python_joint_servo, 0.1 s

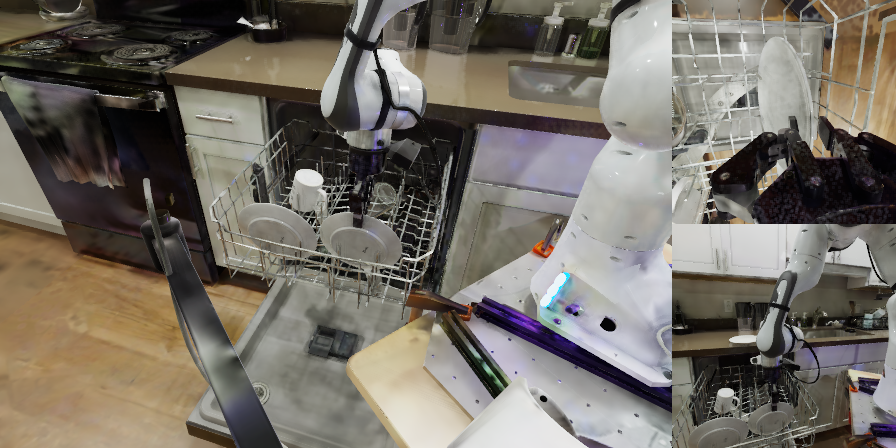R joints 7 29 6 -140 27 161 -51, 421 107 -154, -14 17 -98, -60 77 22, 26. Camera -160 548 387, 67 -43 -61, -54 -84 0
arm.servo_j([0.114, 0.505, 0.101, -2.438, 0.466, 2.815, -0.894])
arm.gripper.move(0.026)

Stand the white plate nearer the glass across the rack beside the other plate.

arm.servo_j([0.108, 0.507, 0.109, -2.437, 0.470, 2.818, -0.908])
arm.gripper.move(0.000)
